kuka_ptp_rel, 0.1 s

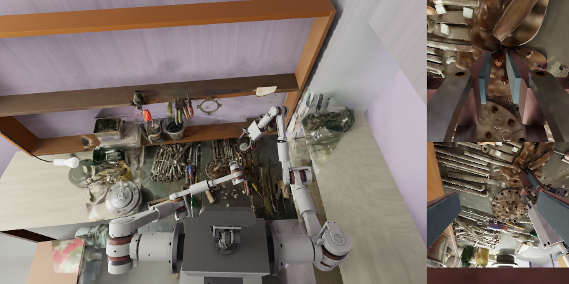R joints 164 -90 -98 -52 37 121 92, 608 -126 226, -3 39 -92, -93 -35 -12, 78. L joints -120 -111 159 -75 0 94 8, 530 -81 27, 40 -7 -91, -90 -19 -38, 17. Camera -122 29 1351, 55 2 -83, 2 -100 -1

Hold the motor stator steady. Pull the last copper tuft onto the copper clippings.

R: GRIP(78.2)
L: PTP_REL {A1 -0.05, A2 -0.09, A3 -0.01, A4 0.17, A5 -0.04, A6 0.02, A7 0.05}
L: GRIP(19.1)
